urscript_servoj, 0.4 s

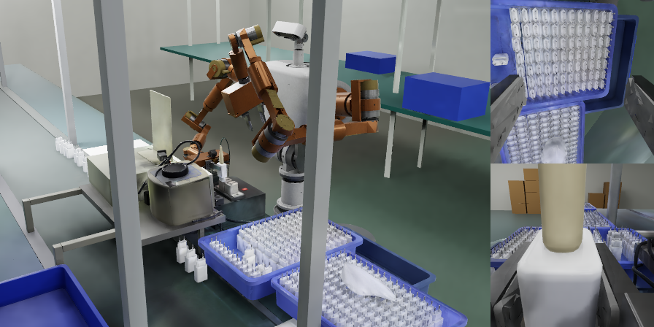R joints 97 -62 -122 -104 134 43 -99, 226 -126 207, 0 100 3, 100 0 -1, 23. L joints -4 72 -50 -100 -125 119 -24, 296 210 478, -34 -3 -94, -94 -1 34, 46. Camera 1241 1540 933, -53 -78 -34, -83 56 0
servoj([1.6954, -1.0762, -2.1360, -1.8212, 2.3384, 0.7527, -1.7232]) # right
rq_move(185) # right
servoj([-0.0673, 1.2607, -0.8669, -1.7371, -2.1800, 2.0726, -0.4239]) # left
rq_move(114) # left

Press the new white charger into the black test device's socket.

servoj([1.7124, -1.0523, -2.1441, -1.8650, 2.2935, 0.7065, -1.6606]) # right
rq_move(205) # right
rq_move(116) # left
